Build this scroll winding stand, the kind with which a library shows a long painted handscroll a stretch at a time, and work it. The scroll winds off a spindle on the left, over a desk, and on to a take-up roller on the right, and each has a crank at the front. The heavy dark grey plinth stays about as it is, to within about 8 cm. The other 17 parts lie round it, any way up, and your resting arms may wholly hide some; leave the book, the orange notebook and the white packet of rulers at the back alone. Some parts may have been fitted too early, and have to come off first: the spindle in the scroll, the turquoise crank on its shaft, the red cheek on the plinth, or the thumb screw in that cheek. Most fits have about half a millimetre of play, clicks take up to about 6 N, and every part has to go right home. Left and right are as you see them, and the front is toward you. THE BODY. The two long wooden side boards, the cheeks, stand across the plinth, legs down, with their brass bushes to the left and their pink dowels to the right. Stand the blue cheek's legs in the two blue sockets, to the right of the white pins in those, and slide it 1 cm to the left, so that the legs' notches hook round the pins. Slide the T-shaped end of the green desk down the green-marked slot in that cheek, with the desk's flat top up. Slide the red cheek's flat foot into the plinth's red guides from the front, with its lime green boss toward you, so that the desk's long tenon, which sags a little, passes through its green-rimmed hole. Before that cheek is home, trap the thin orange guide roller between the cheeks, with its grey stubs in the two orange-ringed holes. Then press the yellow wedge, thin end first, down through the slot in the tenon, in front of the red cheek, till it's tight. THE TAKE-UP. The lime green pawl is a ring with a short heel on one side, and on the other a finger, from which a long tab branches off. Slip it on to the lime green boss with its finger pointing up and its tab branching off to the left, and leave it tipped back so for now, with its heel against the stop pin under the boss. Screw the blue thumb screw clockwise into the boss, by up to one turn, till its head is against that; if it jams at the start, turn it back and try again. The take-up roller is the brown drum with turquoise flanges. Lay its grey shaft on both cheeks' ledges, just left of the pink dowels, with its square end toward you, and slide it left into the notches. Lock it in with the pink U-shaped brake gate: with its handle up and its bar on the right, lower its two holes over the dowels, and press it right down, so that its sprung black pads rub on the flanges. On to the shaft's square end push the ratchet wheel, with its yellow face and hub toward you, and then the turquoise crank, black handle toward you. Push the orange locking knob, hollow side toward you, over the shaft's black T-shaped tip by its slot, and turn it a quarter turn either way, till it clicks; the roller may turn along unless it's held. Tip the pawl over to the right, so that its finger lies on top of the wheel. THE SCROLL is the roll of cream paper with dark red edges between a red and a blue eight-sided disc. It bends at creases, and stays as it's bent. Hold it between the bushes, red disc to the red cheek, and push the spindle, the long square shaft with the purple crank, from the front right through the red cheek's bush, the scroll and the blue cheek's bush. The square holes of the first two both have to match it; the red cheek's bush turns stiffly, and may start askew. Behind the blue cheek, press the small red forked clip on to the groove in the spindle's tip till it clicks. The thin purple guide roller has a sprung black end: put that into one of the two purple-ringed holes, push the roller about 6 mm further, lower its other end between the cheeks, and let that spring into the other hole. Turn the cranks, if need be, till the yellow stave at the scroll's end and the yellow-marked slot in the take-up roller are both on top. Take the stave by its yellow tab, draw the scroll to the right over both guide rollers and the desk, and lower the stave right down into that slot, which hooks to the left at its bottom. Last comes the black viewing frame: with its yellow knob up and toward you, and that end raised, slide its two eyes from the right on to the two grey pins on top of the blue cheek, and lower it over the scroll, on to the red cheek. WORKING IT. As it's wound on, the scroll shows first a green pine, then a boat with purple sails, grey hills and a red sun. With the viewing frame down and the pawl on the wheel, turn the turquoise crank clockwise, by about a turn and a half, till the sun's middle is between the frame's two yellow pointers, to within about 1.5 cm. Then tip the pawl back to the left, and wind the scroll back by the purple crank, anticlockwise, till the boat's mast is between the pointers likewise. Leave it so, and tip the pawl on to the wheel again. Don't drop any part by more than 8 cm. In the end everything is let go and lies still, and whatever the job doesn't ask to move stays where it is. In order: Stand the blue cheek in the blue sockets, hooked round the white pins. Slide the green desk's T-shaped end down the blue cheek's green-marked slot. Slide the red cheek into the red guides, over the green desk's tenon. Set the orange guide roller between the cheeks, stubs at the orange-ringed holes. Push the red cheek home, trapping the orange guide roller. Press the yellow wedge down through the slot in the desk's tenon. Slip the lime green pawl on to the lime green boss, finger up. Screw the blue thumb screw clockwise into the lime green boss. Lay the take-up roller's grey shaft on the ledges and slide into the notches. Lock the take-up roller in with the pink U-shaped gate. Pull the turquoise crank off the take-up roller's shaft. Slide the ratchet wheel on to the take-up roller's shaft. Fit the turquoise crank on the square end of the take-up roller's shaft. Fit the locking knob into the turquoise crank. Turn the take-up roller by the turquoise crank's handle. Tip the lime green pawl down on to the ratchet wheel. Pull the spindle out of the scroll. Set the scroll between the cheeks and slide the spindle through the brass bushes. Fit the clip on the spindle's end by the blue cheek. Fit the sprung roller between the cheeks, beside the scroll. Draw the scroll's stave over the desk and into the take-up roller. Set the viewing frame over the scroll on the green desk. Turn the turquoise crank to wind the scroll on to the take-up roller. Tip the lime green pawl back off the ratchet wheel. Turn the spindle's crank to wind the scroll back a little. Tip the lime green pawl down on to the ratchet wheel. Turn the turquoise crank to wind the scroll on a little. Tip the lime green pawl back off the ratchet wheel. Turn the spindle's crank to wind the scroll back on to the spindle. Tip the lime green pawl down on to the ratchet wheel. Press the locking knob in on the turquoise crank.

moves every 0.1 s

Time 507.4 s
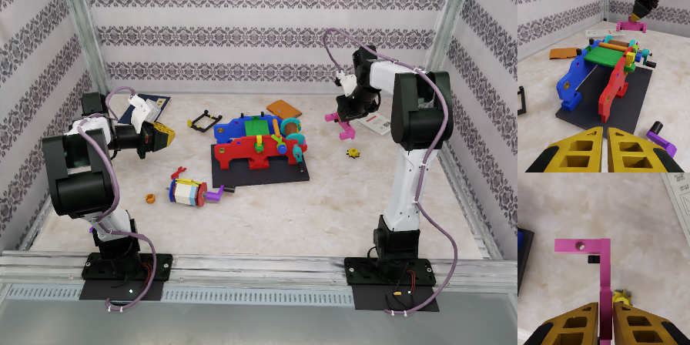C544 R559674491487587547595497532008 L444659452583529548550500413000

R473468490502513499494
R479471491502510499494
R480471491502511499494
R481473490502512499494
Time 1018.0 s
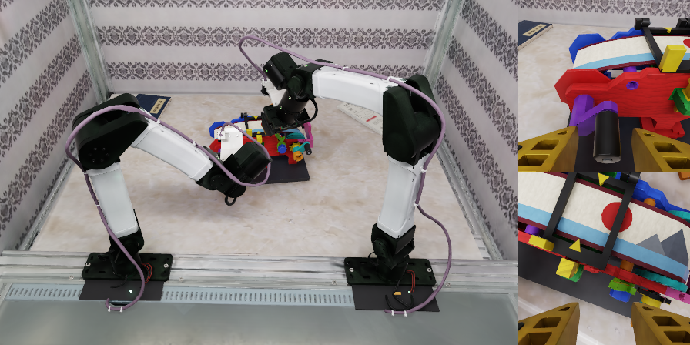C544 R509665465477587544589501546035 L478678454489534593599501511033

L499500500500500501490
L499499500500500500490
L500499500500500500490
L500499500500500500490
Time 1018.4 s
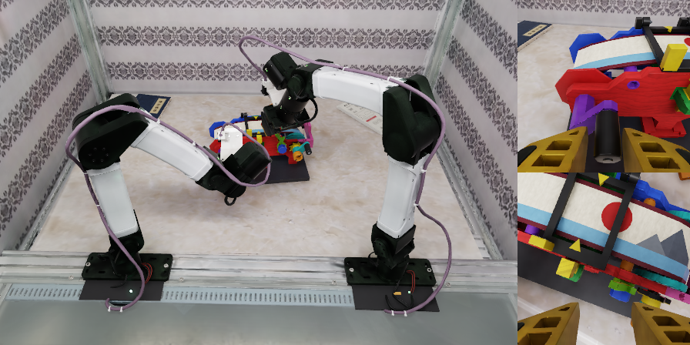C544 R509665465477587544589501546035 L478678454489534593599501511019

L500499500500500500490
L500499500500500500492
L500499500500500500492
L500499500500500500495
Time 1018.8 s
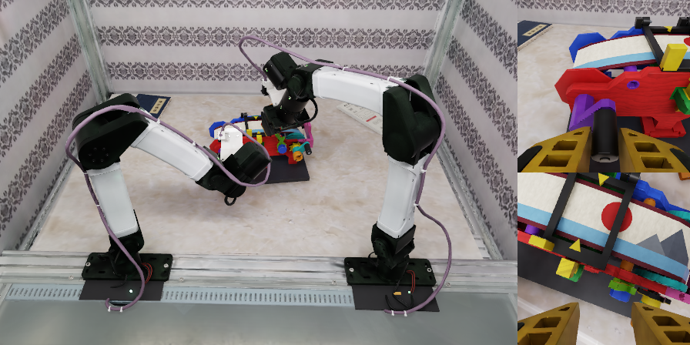C544 R509665465477587544589501546035 L478678454489534593599501511015

L500499500500500500495
L500499500500500500505
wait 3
L486494501503496503500
L476490501504493506500
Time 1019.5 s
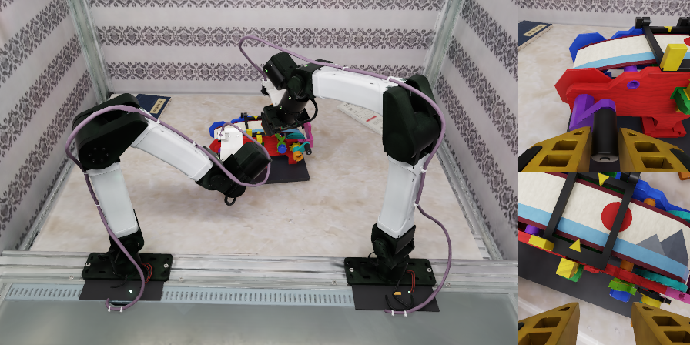C544 R509665465477587544589501546035 L478678454489534593599501511015

L473490501505492506500
L471493500504492507500
L470496499503493508500
L468500499502493509500
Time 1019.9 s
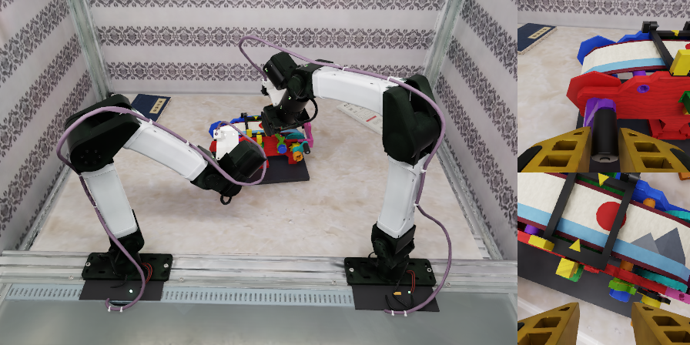C544 R509665465477587544589501546035 L475676453488534593599502512015

L467503498501494509500
L469506497500494509500
L470509497499495509500
L474510497499495508500
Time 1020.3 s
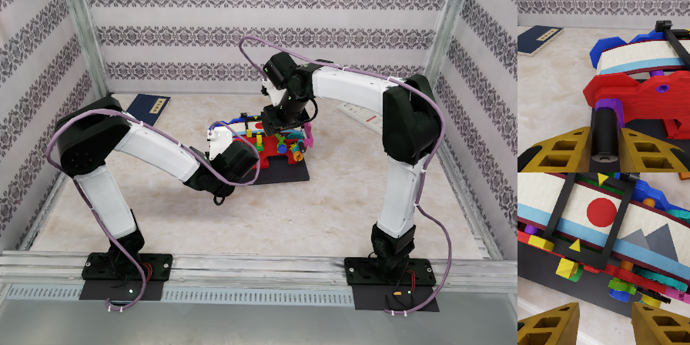C544 R509665465477587544589501546035 L470677453487534593599505512016

L477511497498497506500
L481512497498498504500
L484513497498499502500
L488512497498500500500
